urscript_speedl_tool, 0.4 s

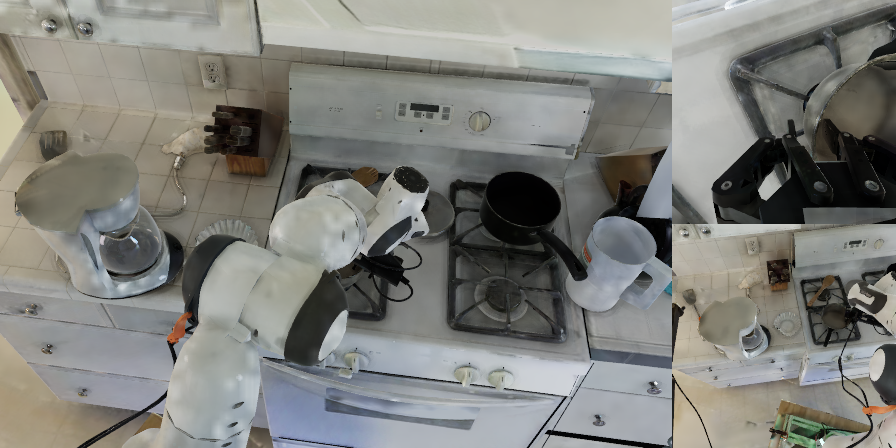R 77 1139 759, -20 98 8, -88 -21 43, 36. Camera 1201, 1 79 61, 100 -1 0

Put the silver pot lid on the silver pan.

speedl(in_tool([-0.002, 0.000, -0.002, 0.00, 0.00, 0.00]), a=5)
rq_move(149)
